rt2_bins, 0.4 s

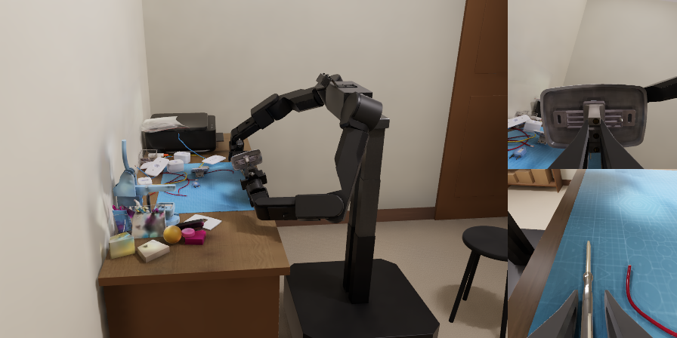R 404 -380 16, -6 88 -47, 100 8 1, 26. L 405 65 192, 18 -81 56, -97 -4 24, 10. Camera 561 1784 803, -10 -93 -34, -99 10 0

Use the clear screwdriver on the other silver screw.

0 128 128 122 128 128 128 185 128 128 128 128 128 128 255
